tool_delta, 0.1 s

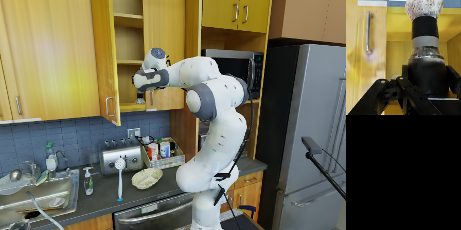R -201 84 1168, -39 48 79, -90 -2 -44, 56. Camera 899, 0 23 97, 100 0 0

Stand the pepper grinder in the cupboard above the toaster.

R522507538498509497459
